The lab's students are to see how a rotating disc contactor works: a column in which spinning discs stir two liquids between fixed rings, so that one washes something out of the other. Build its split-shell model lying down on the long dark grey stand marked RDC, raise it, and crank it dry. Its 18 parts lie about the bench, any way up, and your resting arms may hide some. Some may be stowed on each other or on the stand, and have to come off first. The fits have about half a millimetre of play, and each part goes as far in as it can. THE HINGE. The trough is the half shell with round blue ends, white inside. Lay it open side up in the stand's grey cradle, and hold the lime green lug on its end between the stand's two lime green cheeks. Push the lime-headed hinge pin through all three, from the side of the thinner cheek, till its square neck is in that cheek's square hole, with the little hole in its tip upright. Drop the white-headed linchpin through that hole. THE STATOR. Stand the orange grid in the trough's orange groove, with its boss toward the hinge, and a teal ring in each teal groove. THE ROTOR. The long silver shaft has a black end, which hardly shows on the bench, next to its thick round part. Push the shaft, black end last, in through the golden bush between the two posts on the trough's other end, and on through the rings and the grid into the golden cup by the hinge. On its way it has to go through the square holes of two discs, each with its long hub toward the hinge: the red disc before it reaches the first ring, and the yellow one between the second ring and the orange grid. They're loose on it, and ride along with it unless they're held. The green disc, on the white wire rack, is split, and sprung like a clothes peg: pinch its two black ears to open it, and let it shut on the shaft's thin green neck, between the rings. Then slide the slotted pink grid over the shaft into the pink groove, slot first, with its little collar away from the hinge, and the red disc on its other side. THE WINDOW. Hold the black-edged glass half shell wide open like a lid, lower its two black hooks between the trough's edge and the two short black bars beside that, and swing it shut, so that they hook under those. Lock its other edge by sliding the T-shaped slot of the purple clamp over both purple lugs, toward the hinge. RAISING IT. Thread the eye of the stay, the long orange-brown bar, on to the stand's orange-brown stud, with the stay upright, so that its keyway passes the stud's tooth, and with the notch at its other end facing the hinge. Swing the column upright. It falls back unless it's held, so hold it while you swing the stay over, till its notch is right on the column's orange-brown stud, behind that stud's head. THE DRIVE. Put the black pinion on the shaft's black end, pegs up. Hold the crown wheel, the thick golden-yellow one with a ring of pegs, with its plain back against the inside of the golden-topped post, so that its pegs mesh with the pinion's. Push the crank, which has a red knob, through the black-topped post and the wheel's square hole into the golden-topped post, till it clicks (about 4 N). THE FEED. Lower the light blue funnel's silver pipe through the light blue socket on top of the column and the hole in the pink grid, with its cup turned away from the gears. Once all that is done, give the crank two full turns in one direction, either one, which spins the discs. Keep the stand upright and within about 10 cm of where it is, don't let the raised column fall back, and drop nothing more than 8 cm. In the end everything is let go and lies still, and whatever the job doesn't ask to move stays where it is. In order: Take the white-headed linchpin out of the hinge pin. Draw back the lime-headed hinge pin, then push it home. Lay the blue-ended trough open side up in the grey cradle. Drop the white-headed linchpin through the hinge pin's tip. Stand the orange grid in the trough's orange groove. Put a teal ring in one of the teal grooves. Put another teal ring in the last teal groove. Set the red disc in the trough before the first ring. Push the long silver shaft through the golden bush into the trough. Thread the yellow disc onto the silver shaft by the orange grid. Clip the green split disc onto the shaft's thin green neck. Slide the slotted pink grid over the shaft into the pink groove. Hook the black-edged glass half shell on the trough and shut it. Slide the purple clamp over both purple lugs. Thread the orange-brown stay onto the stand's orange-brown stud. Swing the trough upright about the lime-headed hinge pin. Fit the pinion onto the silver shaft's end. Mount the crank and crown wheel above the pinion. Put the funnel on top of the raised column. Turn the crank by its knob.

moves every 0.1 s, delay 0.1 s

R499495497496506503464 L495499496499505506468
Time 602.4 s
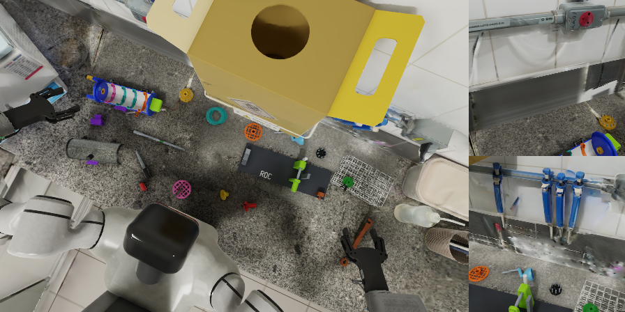C583 R579673222505560580600497496062e545663142 L389673309559558556570499429062e352665232

R497491493492512507464 L491499493499510513469
R496491498491512508476 L494504497498512515480
R495494504492512509494 L498510501498513514500
R494496509493512510500 L500515505498513514500e492479513
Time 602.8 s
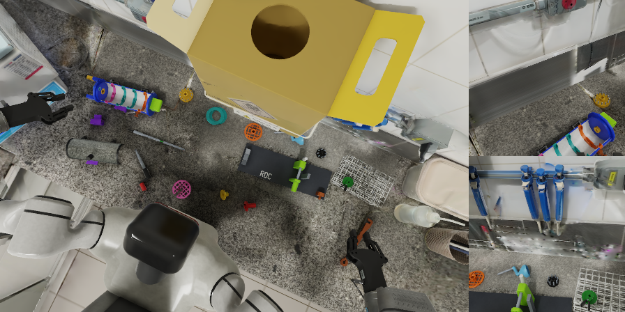C583 R578671221510568573597508479027e547655140 L387675308555569547559508420031e349658236

R494498511494512511500 L501517506497513514500e493479513
R494499513494511511500 L501518508498513513500
R494500514495511511500 L503519510498514512500
R494501516495512510500 L505521511497514512500
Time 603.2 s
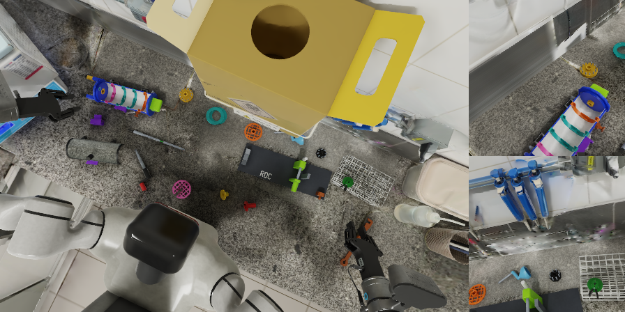C583 R575670226510576565588523459027e552645140 L388683310549580533539514409031e347652243

R493503517495512511500 L505521511497515512500
R494503518496511511500 L506521511497515511500e504488525
R495503518496512511500 L506522511497515510500e506489526
R495504518496512511500 L506523512497515510500
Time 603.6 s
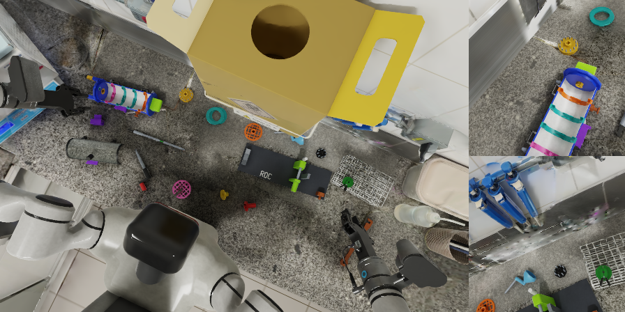C583 R572672233507581558573535442027e557635144 L390694313541589518516513402031e349648255

R495505518496512511500 L507524512497515509500
R495506519496512511500 L509524512497516508500
R495505520496512511500 L509526511496516508500
R495506519496512511500 L511529509495516507500
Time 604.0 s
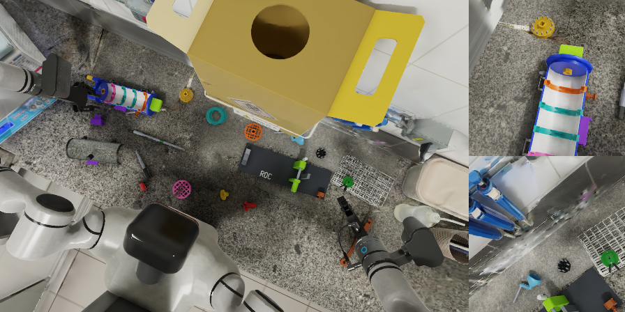C583 R570675240503586552553543427027e562626150 L392705317531595504491507401031e354647266

R495507519496512511500 L511531507494516506500
R494508520496512511500 L508518504497509503500
R495507521497512511500 L506504503
R495507520497512511500
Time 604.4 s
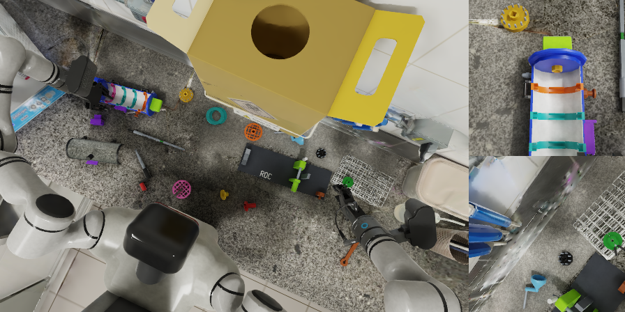C583 R568679248497589546529545416027e566618159 L395715319524597494474500403031e361648275

R494508520496512512500
R494509521496512512500
R494510521497512511500
R492512520497511512500
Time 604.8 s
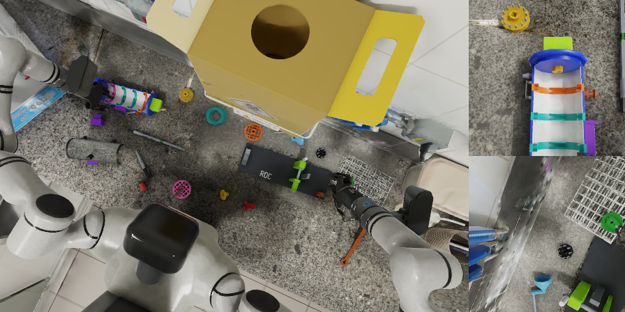C583 R566684255490590541504542409027e570617169 L395715319524597494474500403031e361648275

R493513520496511513500
R493514518495511513500
R492515518495511513500
R492516515496509513500
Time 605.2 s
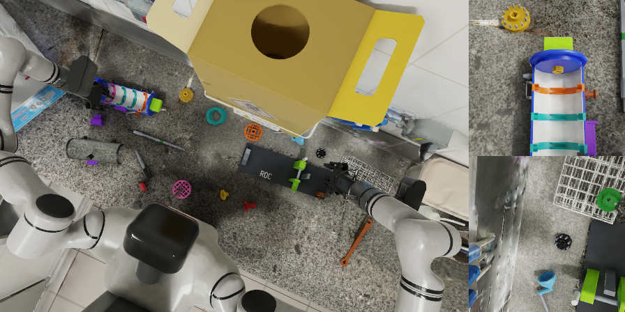C583 R564690262480590538480534408027e573622179 L395715319524597494474500403031e361648276

R492514512497507512500
R493512508497506510500
R495506505498503505500
R495505503499502505500
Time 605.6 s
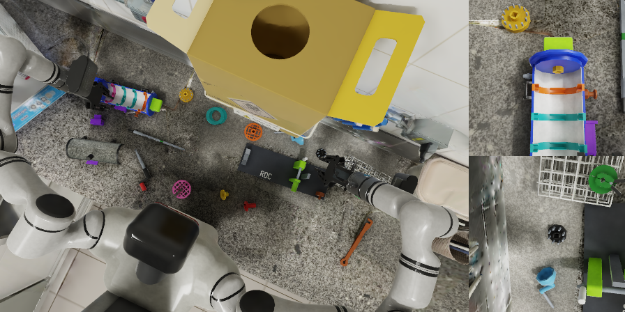C583 R562695266470588536466526410027e574628185 L396715319524597494474500403031e361648276

R496506503499502506500
R496508502498502506500
R496505503499501504500
R496504502499501504500
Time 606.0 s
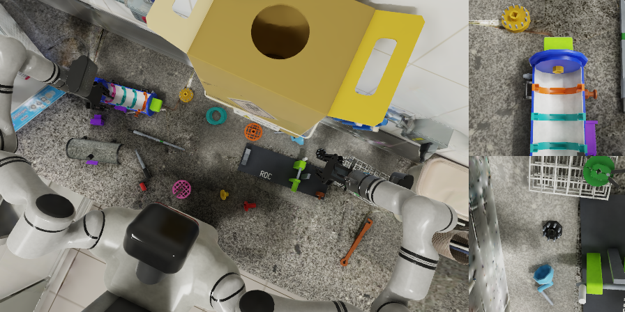C583 R561697267465587536462522410027e575631188 L396715319524597494474500403031e361648276

R497505501499502504500
R497505502499502504500
R497504502499502504500
R498502501
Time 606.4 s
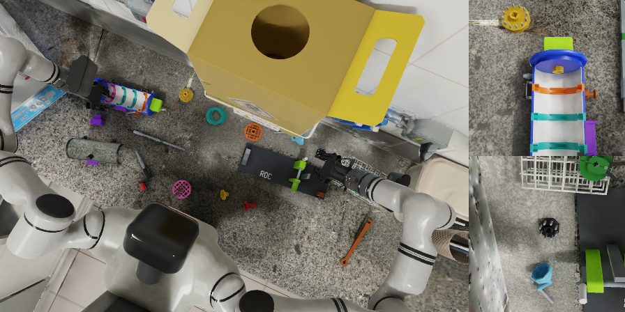C583 R560699268462585536458518411027e575633189 L396715319524597494474500403031e361648276

hold
hold
hold
R501506501497497502491
R503511502493495503491
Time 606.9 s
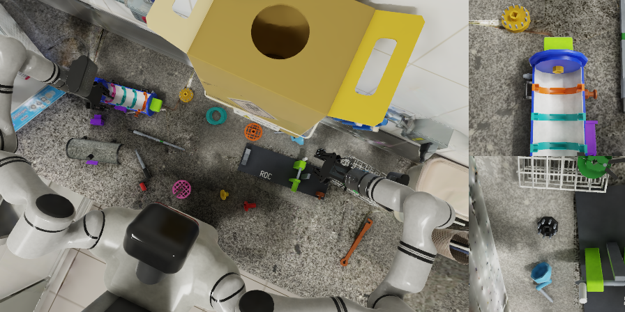C583 R560700268460585535458517411025e574633191 L396715319524597494474500403031e361648276

R501511504492495503495
R499509505492494503500
R497513504493495503500
R492514505494496503500
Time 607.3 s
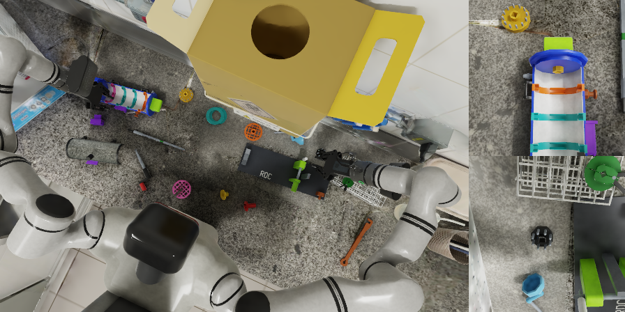C583 R562705269455586522464505407019e572635206 L396715319524597494474500403031e361648276

R494511503496497502500
R494508503
R495508502
R496508501
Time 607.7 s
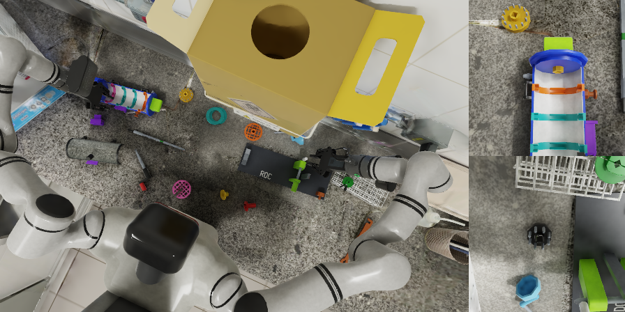C583 R559709271452586517467500406019e568637215 L396715319524597494474500403031e361648276

R497507501
R498505501
R498504501
R498504500
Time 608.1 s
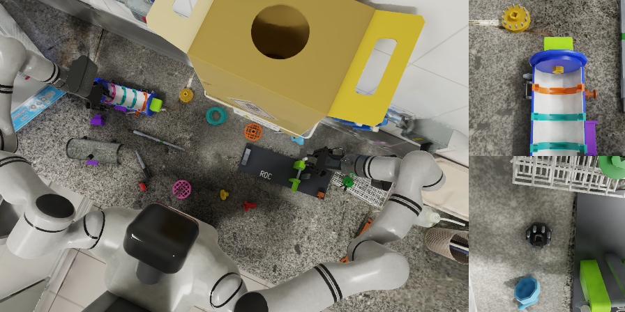C583 R558711271452586517467500406019e568638214 L396715319524597494474500403031e361648276

R498505501
R499505501
R499503501
hold
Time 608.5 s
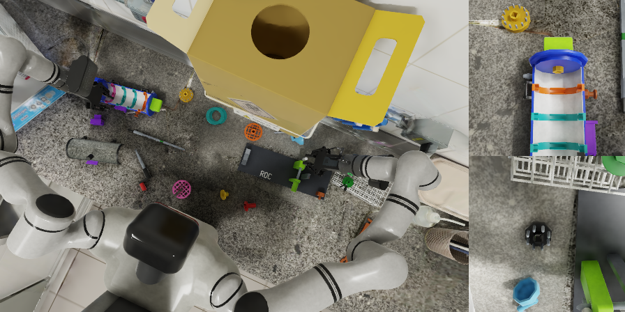C583 R557713271452586517467500406019e568639214 L396715319524597494474500403031e361648276

hold
hold
R500500500500500500481
R500500500500500500481
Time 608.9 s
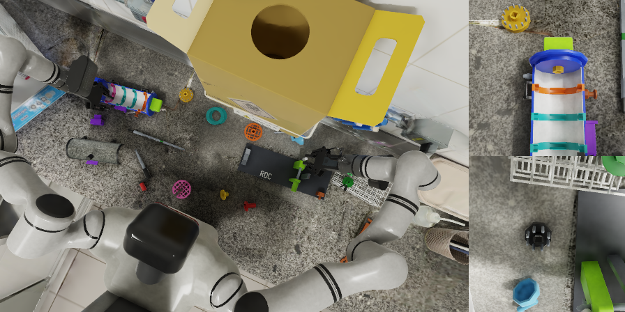C583 R557713271452586517467500406014e568639214 L396715319524597494474500403031e361648276

R500500500500500500492
R500500500500500500492
R500500500500500500492
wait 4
R500496500
R500492500
R501489500
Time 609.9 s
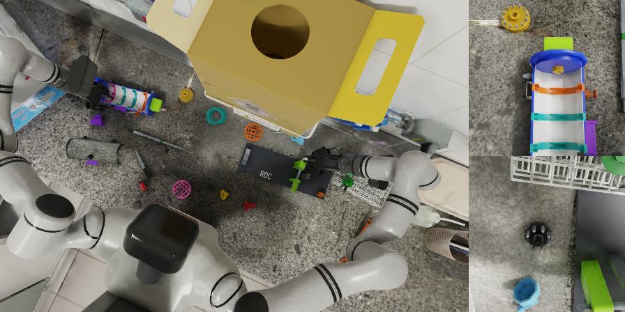C583 R557712271452586517467500406009e568639214 L396715319524597494474500403031e361648276

R500488500
R503484499503500501492
R506479497505500502492
R516482487510498500492
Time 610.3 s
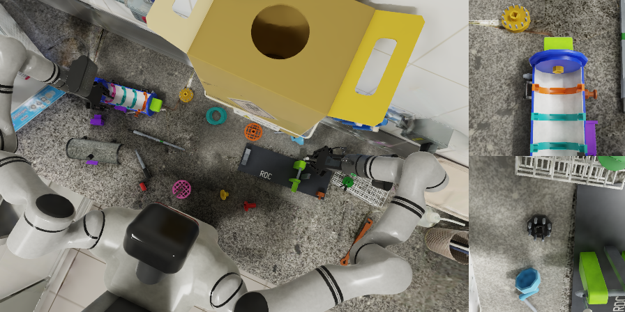C583 R557707271451585518467502405009e570637211 L396715319524597494474500403031e361648276

R522486480515496497492
R525494473516497493492
R521499472515496491492
R517502472513495489492
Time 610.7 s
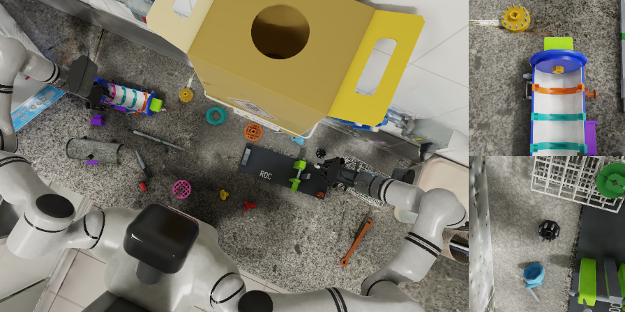C583 R564702264454582533476524406009e574637192 L396715319524597494474500403031e361648276

R514504474513495488492
R510505475512495487492
R508507475510495486492
R505508477509494485492
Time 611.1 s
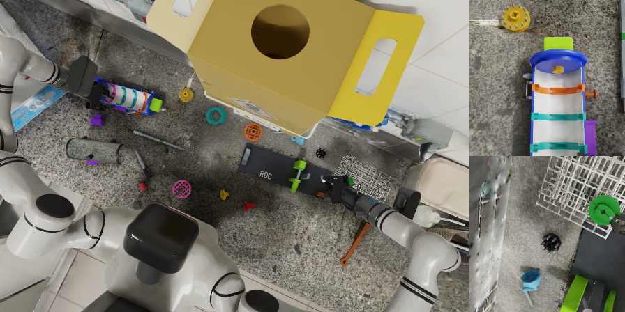C583 R568703254465582545491545411009e572637170 L396715319524597494474500403031e361648276

R503509477509494485492
R500510478508494485492
R499511480508495484492
R496511481507494484492
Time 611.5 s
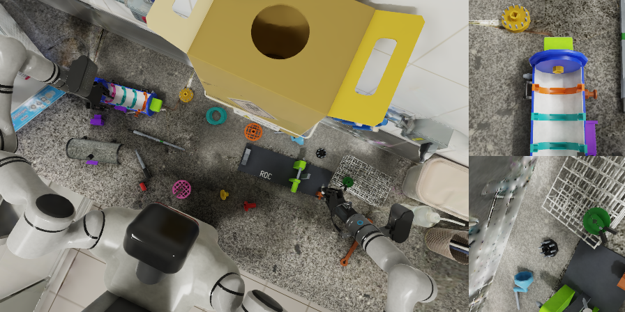C583 R568706246479582554513557419009e564638153 L396715319524597494474500403031e361648276

R495511481506494484492
R493511484506494484492
R492511485506494484492
R490511485507493484492
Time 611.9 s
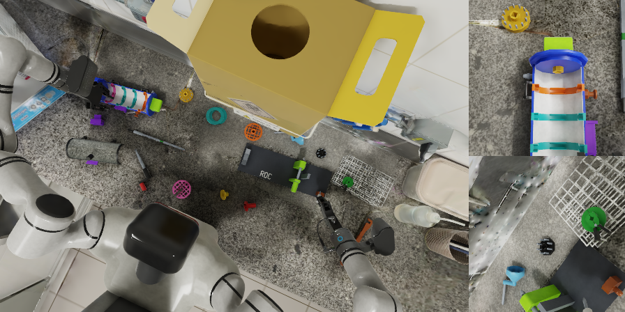C583 R565710240493579560536559427009e552641140 L396715319524597494474500403031e361648276

R489511486507493484492
R488511488507494485492
R487512489507494486492
R487512490507494486492
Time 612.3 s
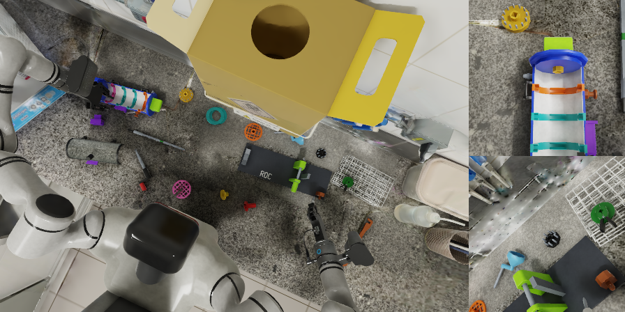C583 R561714235504573568559554439009e535647130 L396715319524597494474500403031e361648276

R486511491508494485492
R486511492507496485492
R487511493506498485492
R488510495504498483492
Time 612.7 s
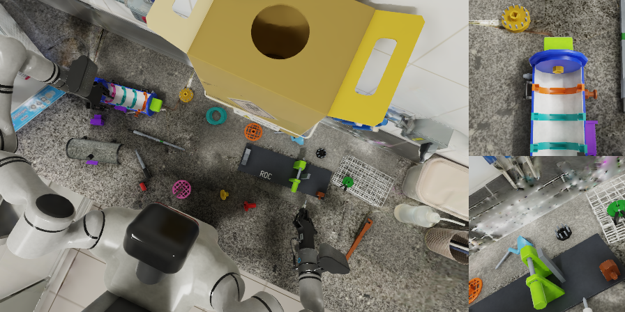C583 R555719231513564575577541451009e512654127 L396715319524597494474500403031e361648276

R488511494502500484492
R489512495501500483492
R490513495500500483492
R493513496501500485492
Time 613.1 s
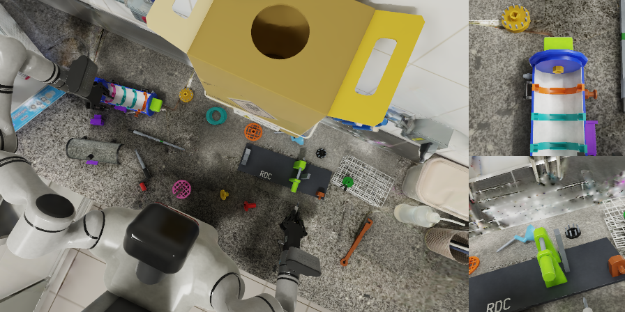C583 R550724229526557578588518457009e491657132 L396715319524597494474500403031e361648276

R496511498501499487492
R497506500502500494492
R498505501502500497492
R499507500501500496492e498502503
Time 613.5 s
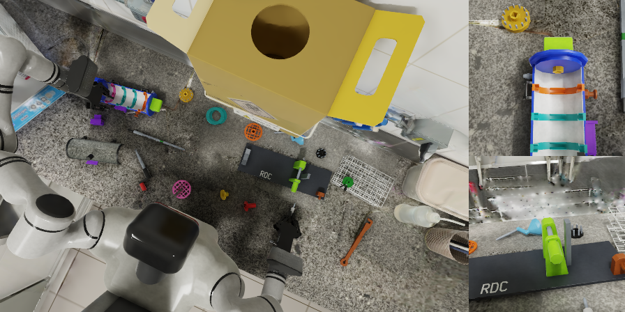C583 R548728228533552579591503459009e479660139 L396715319524597494474500403031e361648276

R500507500501500497492e501501499
R499506500
R499505501
R499505501
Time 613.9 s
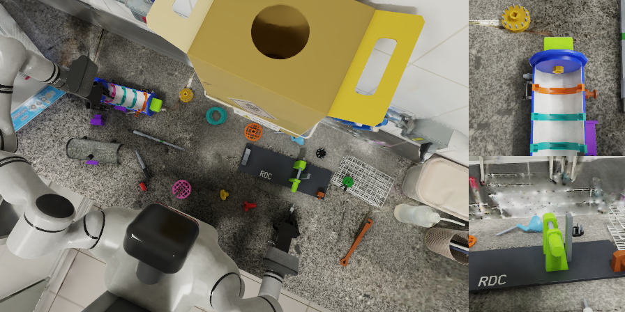C583 R548730228535550579591500459009e479661140 L396715319524597494474500403031e361648276

R500506500e507500495
R500504501e508498493
R498503500
R498502500
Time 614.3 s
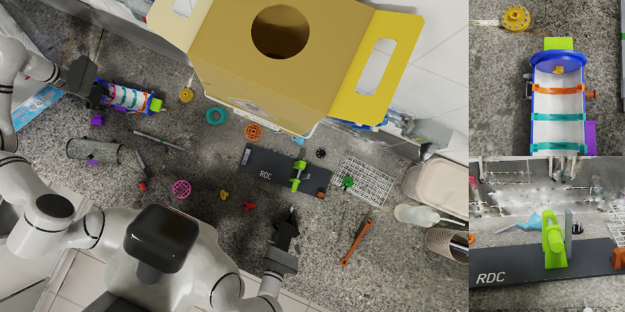C583 R548732228535550579591500459009e480661139 L396715319524597494474500403031e361648276

hold
hold
hold
R499500501500500500514
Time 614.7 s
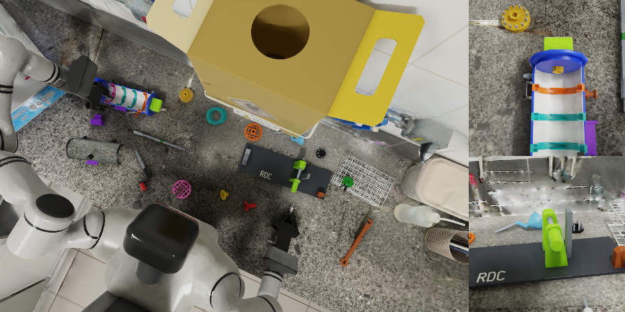C583 R548732228535550579591500459009e480661139 L396715319524597494474501403031e361648276

R499500501500500500507
hold
hold
hold
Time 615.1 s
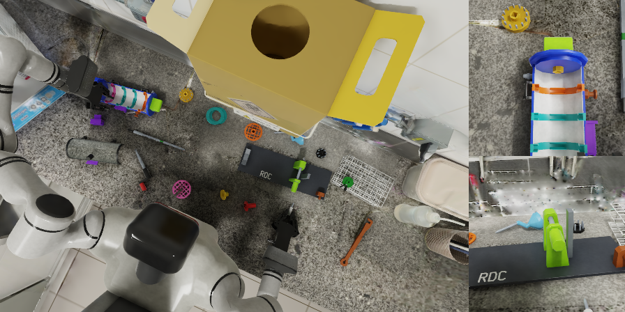C583 R548732228535550579591501459016e480661139 L396715319524597494474501403031e361648276

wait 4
R498496493
R495492487
R492487478500500502500
R488483474500499503500
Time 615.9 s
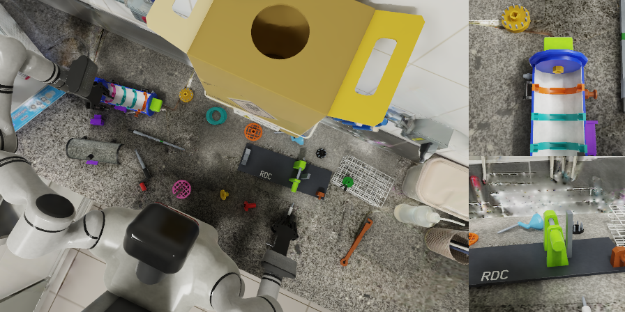C583 R546729225535550580591501459016e479658138 L396715319524597494474501403031e361648276

R492483486502498509500
R496483501504496515500
R500483511503494516500e555482468
R503484515502493516500e562484472
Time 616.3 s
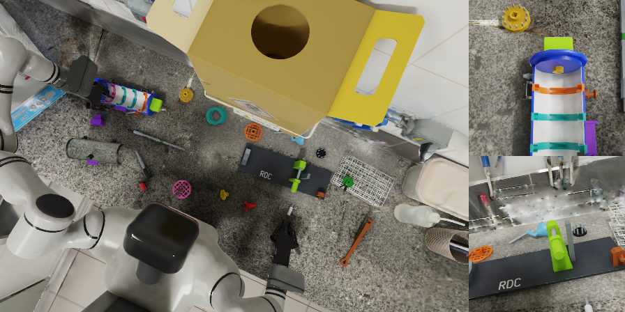C583 R544722222525551582591518462016e485650132 L396715319524597494474501403031e361648276

R504485515502493517500
R506485514501493516500
R507487512500494516500
R508488511500494516500
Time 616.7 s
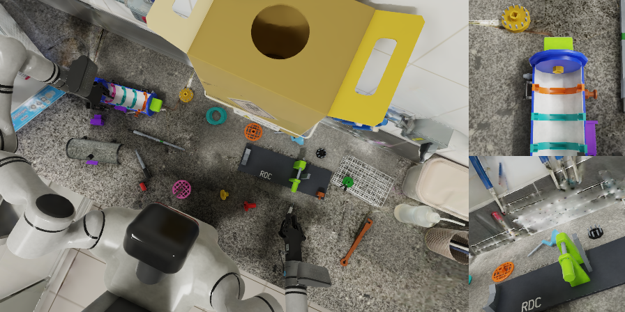C583 R545716228505552585585542469016e509645125 L396715319524597494474501403031e361648276

R509489509500494517500
R508489508500493517500
R505493507499495512500
R502497507499497507500
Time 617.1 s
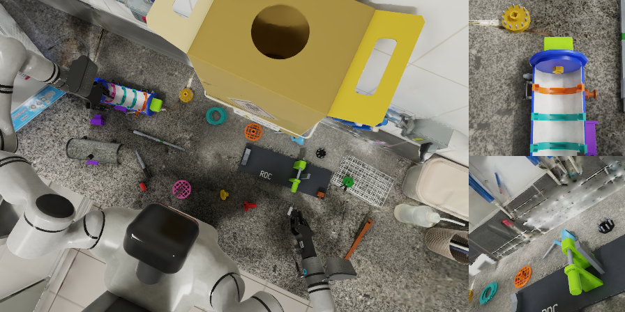C583 R548712231486551585574562475016e529642127 L396715319524597494474501403031e361648276

R500500506499497506500
R501500505500498506500
R501500505500498506500
R501500504499498505500
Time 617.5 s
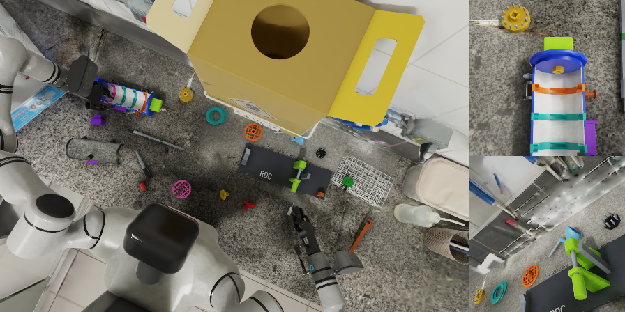C583 R549712233479550584569569476016e536642129 L396715319524597494474501403031e361648276

R501499503
hold
hold
hold
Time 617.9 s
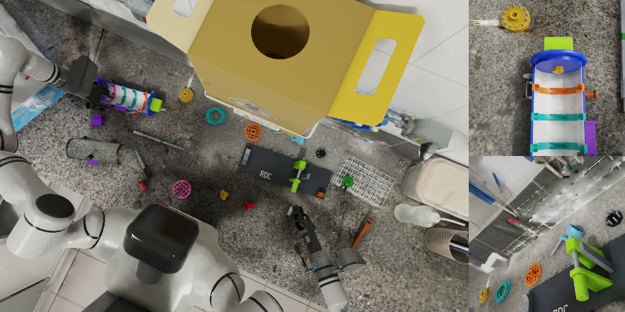C583 R549712234476550583567570477016e539643131 L396715319524597494474501403031e361648276

R503502513500500500516
R506504525500500501516
R504502519501500500511
R501504515
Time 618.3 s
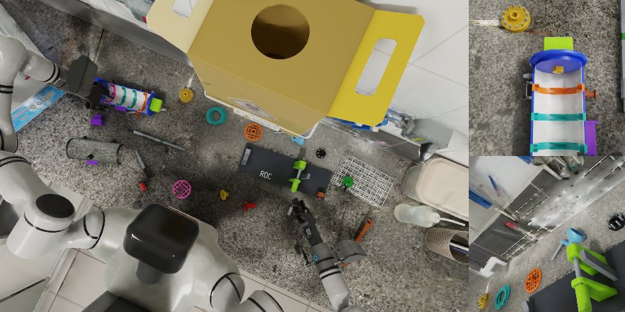C583 R550713240475550583566571477030e543645133 L396715319524597494474501403031e361648276

R499508516
R499506518
R499503511
R499503508
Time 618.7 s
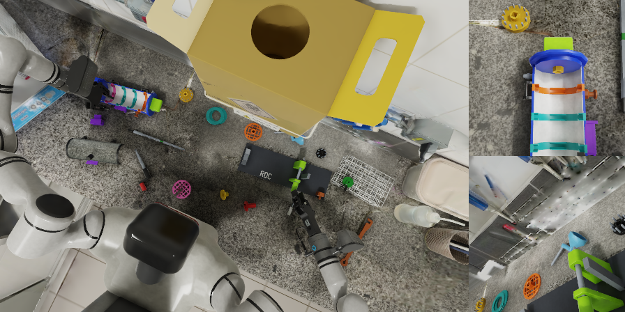C583 R550715245476550583566571477031e546648136 L396715319524597494474501403031e361648276

R498504508
R497504509
R498503508
R498502505
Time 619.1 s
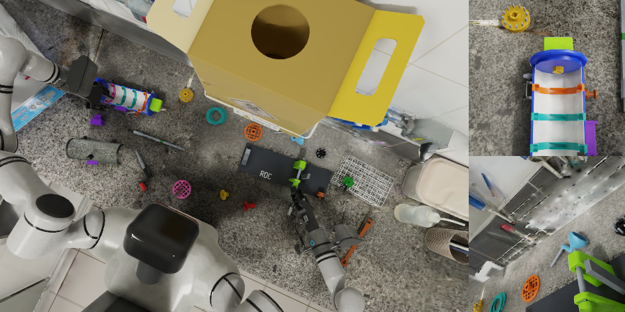C583 R549717248476550583566571477031e547649138 L396715319524597494474501403031e361648276

R499502504
R499502505
R499502506
R499502505
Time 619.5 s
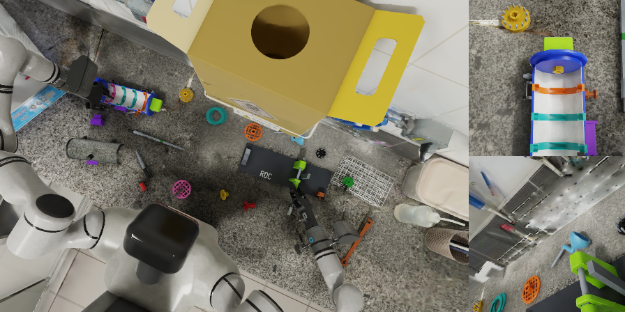C583 R549718250476550583566571477031e548650139 L396715319524597494474501403031e361648276

R499501503
hold
hold
hold
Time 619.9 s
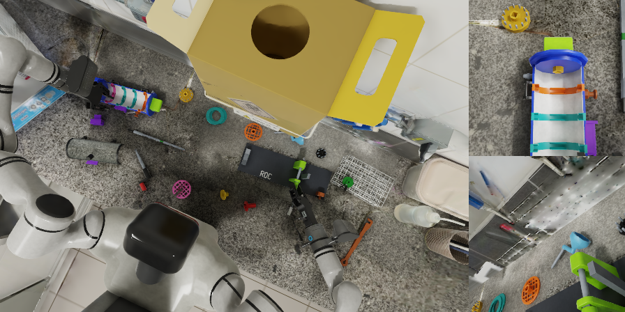C583 R549718251476550583566571477031e549651139 L396715319524597494474501403031e361648276

hold
R500500501500500500469
R500500500500500500469
R500500500500500500481
R500500500500500500486
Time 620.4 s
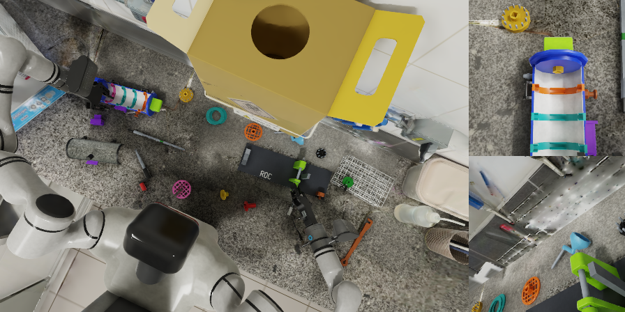C583 R548718251476550583566571477015e549651139 L396715319524597494474501403031e362649276

R500500500500500500486
R500500500500500500486
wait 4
R499500496 L510508497
R498500492 L520516494499501499500
R496499489 L517521494
R495499487 L510521498
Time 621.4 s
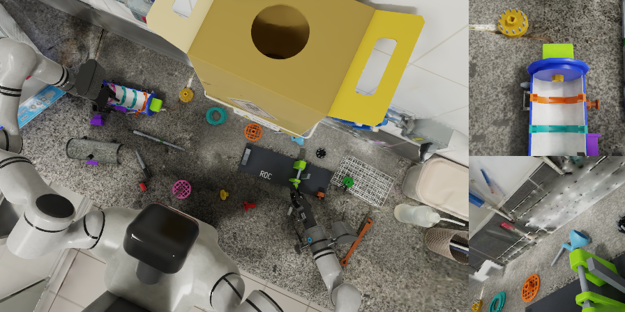C583 R548719249476550583567571477016e547651138 L400719318525597493473500404031e362651275

R495500485 L505518498
R495500484 L504514498
R495499484 L502507499
R495499484 L501502500
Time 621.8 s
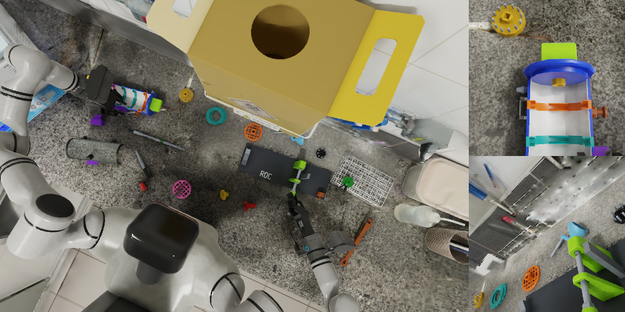C583 R546719243476550583567571477016e542649134 L402725317525597493473500404031e364655275

R495499485
R495500485
R496500486
R497500487
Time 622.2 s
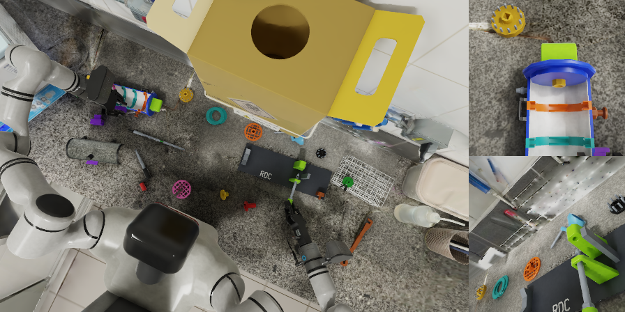C583 R543718237476550583567571477016e538648131 L402725317525597493473500404031e364655275

R497500489
R499500494
R500499496
R500499495
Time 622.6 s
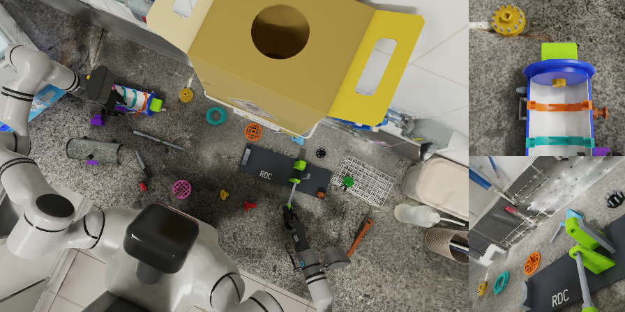C583 R542719233476550583566571477016e534647130 L402725317525597493473500404031e364655275

R499500494e491501497
R499500495e491502497
R500501495
R500501494
